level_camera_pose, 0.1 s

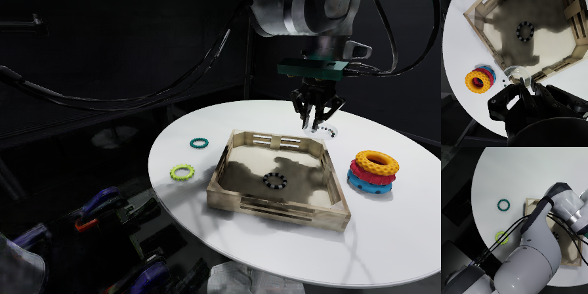R 243 243 511, 2 100 -3, -69 3 72, 23. Camera 361, 0 52 85, 100 0 0
R561561378502600497431503572023

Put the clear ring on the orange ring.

R568559374500600500431500573000
